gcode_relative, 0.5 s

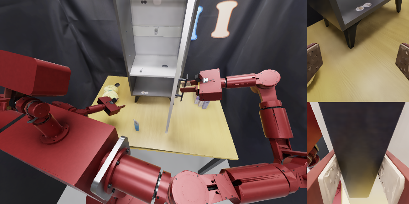R 403 -305 533, -7 93 -37, 100 8 0, 30. L 456 117 195, 82 -28 -51, -41 -90 -16, 74. Base. Head 0 46. Camera -19 -312 903, 61 21 -76, 34 -94 1

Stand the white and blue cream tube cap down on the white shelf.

T1 G91 G1 X0.0 Y0.0 Z0.0 A0.0 B0.0 C0.0 S0.0
T2 G91 G1 X-103.0 Y-49.7 Z-79.2 A-7.5 B-5.9 C-11.6 S74.0
